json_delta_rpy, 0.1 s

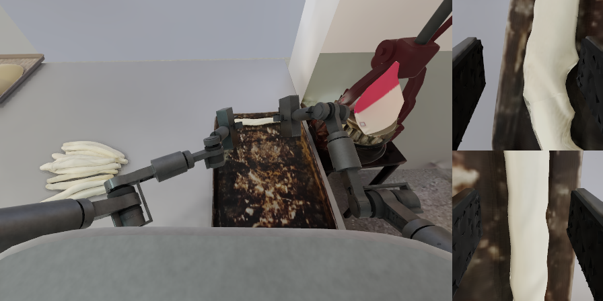R 752 -219 124, 62 27 -74, 75 10 66, 39. L 738 -32 123, 80 -29 -52, -58 -19 -79, 42. Base. Camera 63 -2 808, 59 2 -81, 1 -100 -1

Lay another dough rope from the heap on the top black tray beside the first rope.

{"right": {"position": {"x": -3.3, "y": 1.7, "z": 0.0}, "rotation": {"roll": 0.0, "pitch": 0.6, "yaw": -0.7}, "grip": 0.41}, "left": {"position": {"x": -1.0, "y": 5.7, "z": 1.4}, "rotation": {"roll": -0.1, "pitch": 0.6, "yaw": -0.4}}}
